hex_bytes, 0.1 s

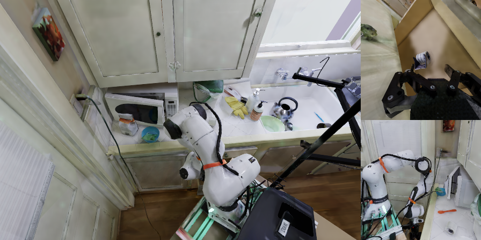R 233 1315 567, 62 69 36, -24 61 -75, 88. Camera 1051, 0 78 63, 100 0 0

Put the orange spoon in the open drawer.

82A7966D67DD8398B3000
